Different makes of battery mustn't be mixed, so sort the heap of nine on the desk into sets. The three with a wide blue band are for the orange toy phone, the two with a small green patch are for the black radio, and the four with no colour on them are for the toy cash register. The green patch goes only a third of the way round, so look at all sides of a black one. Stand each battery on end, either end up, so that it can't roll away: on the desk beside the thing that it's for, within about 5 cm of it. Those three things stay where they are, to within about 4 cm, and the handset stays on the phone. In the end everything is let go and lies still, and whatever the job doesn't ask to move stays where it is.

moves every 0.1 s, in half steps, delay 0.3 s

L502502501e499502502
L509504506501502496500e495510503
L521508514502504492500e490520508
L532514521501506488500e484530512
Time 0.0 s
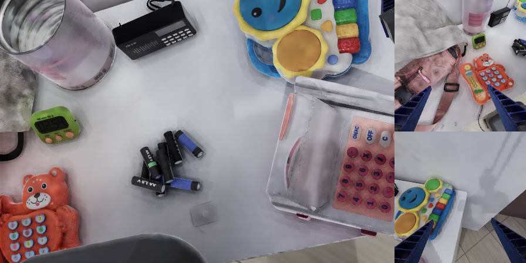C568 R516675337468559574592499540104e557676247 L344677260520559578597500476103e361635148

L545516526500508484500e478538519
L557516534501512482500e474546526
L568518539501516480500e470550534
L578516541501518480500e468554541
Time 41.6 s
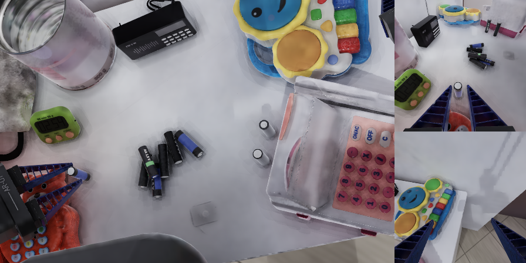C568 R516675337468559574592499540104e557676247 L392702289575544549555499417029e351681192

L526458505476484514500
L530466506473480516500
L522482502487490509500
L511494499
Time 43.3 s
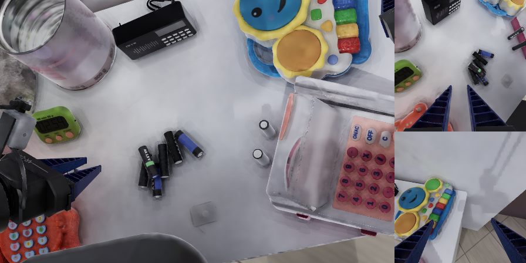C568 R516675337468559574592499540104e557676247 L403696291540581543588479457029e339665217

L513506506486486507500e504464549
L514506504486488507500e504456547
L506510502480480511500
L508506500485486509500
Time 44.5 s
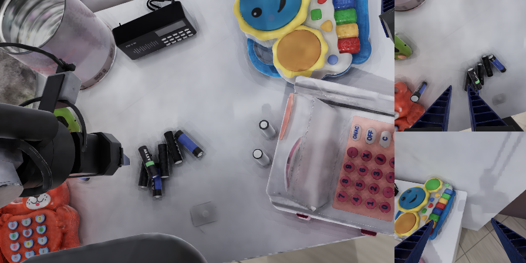C568 R516675337468559574592499540104e557676247 L410701291512598518599487502029e349650249

L510496503488488505500
L508496500489488503500e513460520
L504498499493492502500e503452511
L502488507488484507500
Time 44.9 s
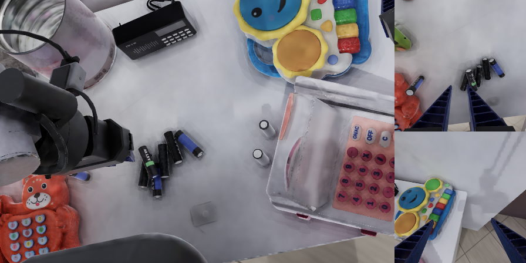C568 R516675337468559574592499540104e557676247 L411701292506599510599493514029e353645256

L518482503479476509500
L519486505486486505500
L505496503e508478508
Le498480499
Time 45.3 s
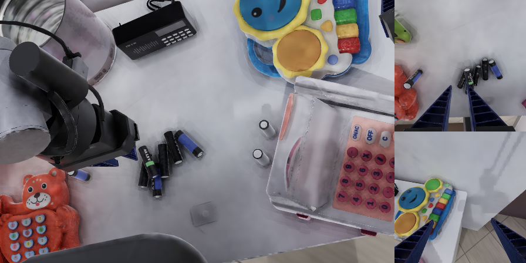C568 R516675337468559574592499540104e557676247 L413700292503600501597497524029e356639260

L493496502
L496498501
L496498501
hold
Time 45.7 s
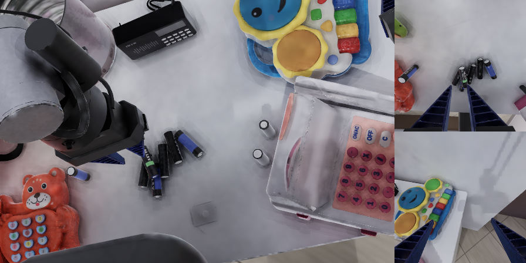C568 R516675337468559574592499540104e557676247 L415699292502600497596499527029e360636263

hold
hold
hold
L504510499495494495500
L511522499490488489500
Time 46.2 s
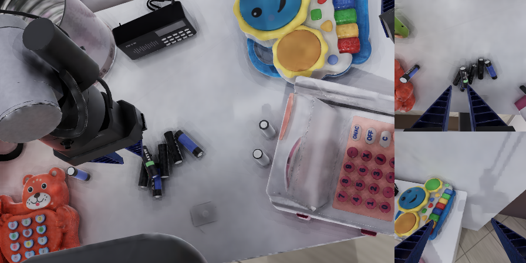C568 R516675337468559574592499540104e557676247 L415699292501600497596500528029e360636262

L510526501490486489500
L513526499485484496500e511490507
L513528497477482500500e526486517
L506520502485488502500
L506516500
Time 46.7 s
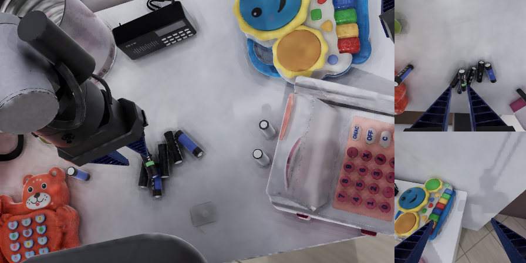C568 R516675337468559574592499540104e557676247 L416702292507599491593496536029e360638262

L508516500
L509518498e503492503
L507518498e503488503
L500508500502502501471
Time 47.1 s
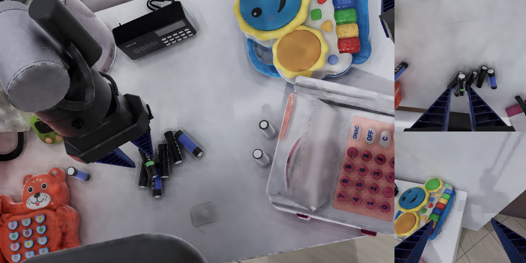C568 R516675337468559574592499540104e557676247 L417706292508598483590500543029e362636264

L498502499502500501471
L500502500500500500483
L499502502500500500487
L500502500500500500487
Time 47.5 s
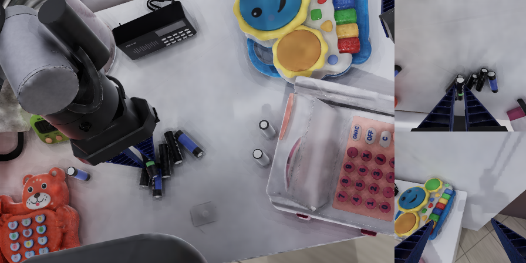C568 R516675337468559574592499540104e557676247 L418708292508598483591500542015e363635264

L502502499500500500487
L500490500
L500480500
L501468504514506495490
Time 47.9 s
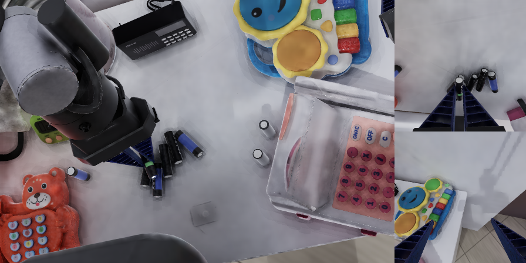C568 R516675337468559574592499540104e557676247 L418708292508598483591500542013e362635264

L501464511528512489490
L502464517533516486490
L502468517533516486490
L503472521534514488490
L502474523534514488490
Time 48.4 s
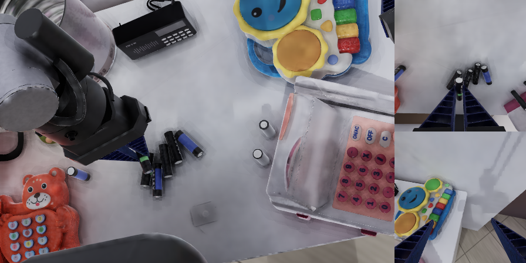C568 R516675337468559574592499540104e557676247 L418702294512599495593491536013e357632260

L503486511519508493490
L499496502
hold
hold
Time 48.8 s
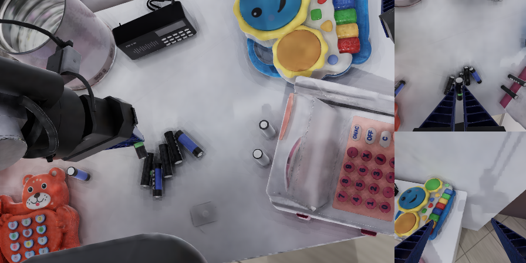C568 R516675337468559574592499540104e557676247 L418697298521597516594476523013e350629254

L501500513512500503490
L502502525523500508490
L502504523523502508490
L504504524525502509490
L503504528528502510490
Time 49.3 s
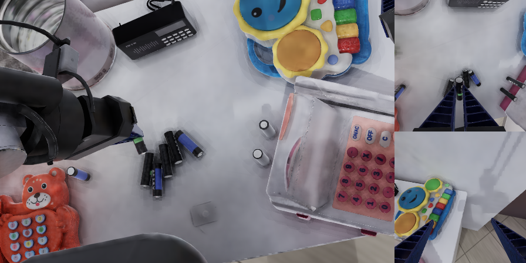C568 R516675337468559574592499540104e557676247 L418697301519596522595476522013e349629253

L506502518523502508490
L506504518521502508490
L506504524527502509490
L508506517521502508490
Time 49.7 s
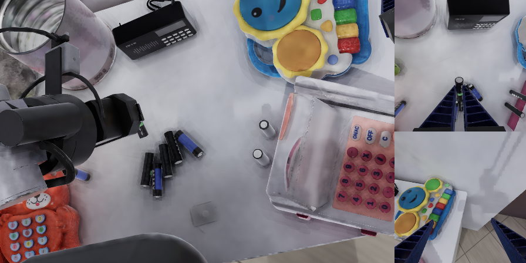C568 R516675337468559574592499540104e557676247 L418697307513591540596478518013e349629253

L509510513521504508490
L506510522527502509490
L507512514521502508490
L507510514519502507490
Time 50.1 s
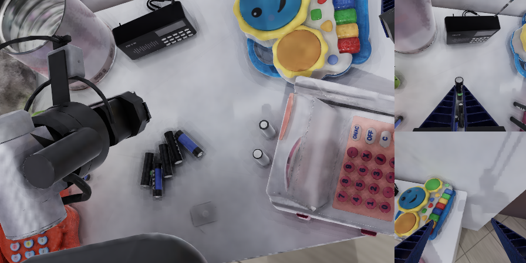C568 R516675337468559574592499540104e557676247 L418697312508583556597481514013e350631254

L505508522525502509490
L507512514521502508490
L507514514521500508490
L506510522525500509490
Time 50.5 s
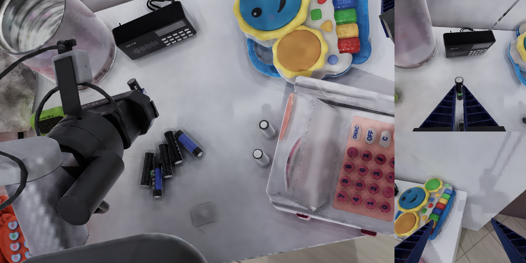C568 R516675337468559574592499540104e557676247 L418698318504571570598485511013e352635256

L506512516519502507490
L504512518521500508490
L505510522527500509490
L506514516521500508490
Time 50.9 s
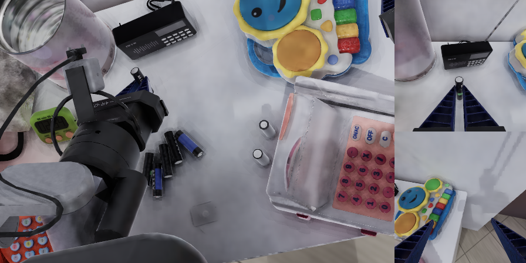C568 R516675337468559574592499540104e557676247 L418699323500558581599489508013e355642258

L504514518521500508490
L506512524528500510490
L505514514519500507490
L503518511521500508490
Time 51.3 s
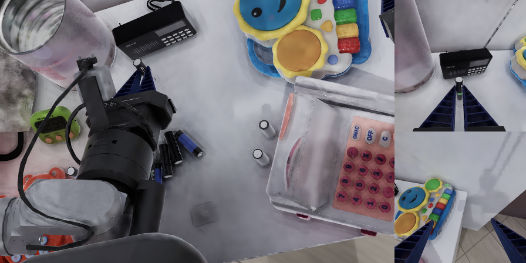C568 R516675337468559574592499540104e557676247 L419699328497542591600493506013e358648259

L504514516532500511490e525560492
L503528505518500509490e518552488
L499528498
L502512499
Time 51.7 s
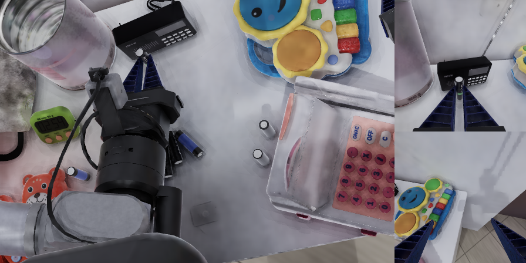C568 R516675337468559574592499540104e557676247 L419700332496523597600497505013e362655260

L507512498
L509508498499500498517
L507506498499500498517
L507502498500500500514
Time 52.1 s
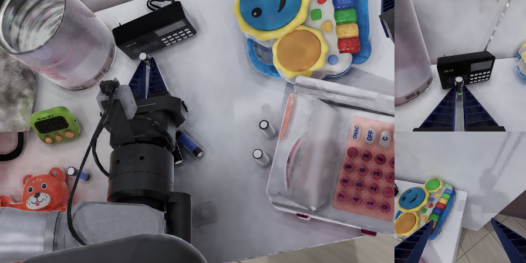C568 R516675337468559574592499540104e557676247 L418704332494518598600500506013e364661258

L504500499
L507490489e494510490
L507480481e489510487
L502464468486502496500
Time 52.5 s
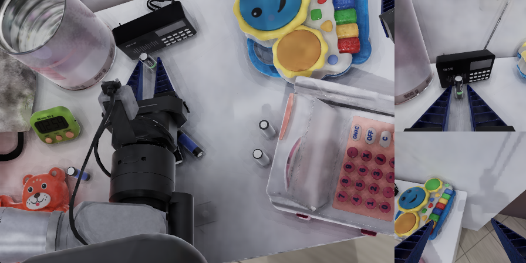C568 R516675337468559574592499540104e557676247 L419704332494519598600500506029e364661258

L498454460476500498500
L502448463472500497500
L503460466466502495500
L498472483482502497500
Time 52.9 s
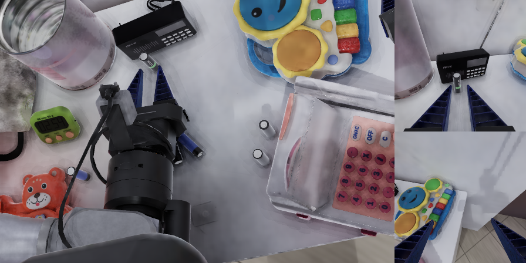C568 R516675337468559574592499540104e557676247 L420701327495526596600500505029e362661257

L498480499
L496498501
L496498501
hold
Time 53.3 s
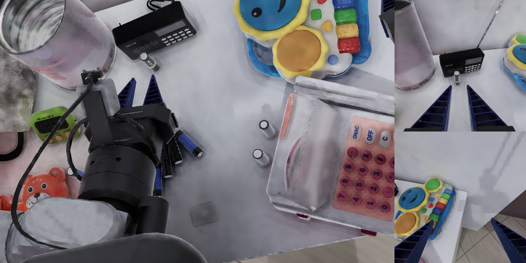C568 R516675337468559574592499540104e557676247 L420695321497542591600499504029e359653258

hold
L497504489484498498500
L496510476468498496500
L499496489481500495500
L501498490481500495500
L498512477468500496500
L499498489482498497500
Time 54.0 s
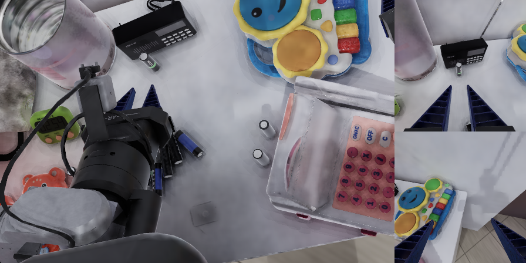C568 R516675337468559574592499540104e557676247 L419696318496554584600498505029e357650258

L498500491482498497500e498464506
L499512479470500496500e497458505
L494502490480500499500
L496504491478500498500
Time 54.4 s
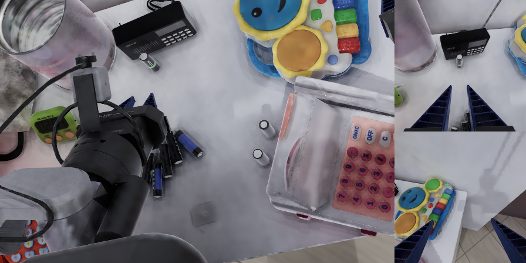C568 R516675337468559574592499540104e557676247 L419698314498568574600497506029e356646258

L499512481469500498500
L498502493480498497500
L498504491480498497500
L498510483473500499500
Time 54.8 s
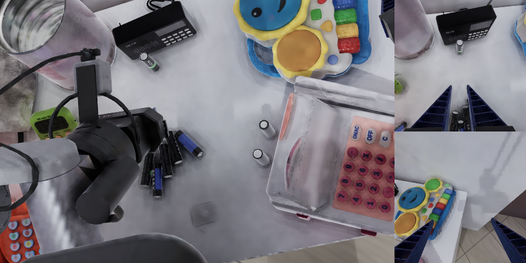C568 R516675337468559574592499540104e557676247 L419701310499581558600497505029e356640259

L498504491478500498500
L503504490478502498500e508484508
L504506485473502499500e513484512
L503506490477502500500
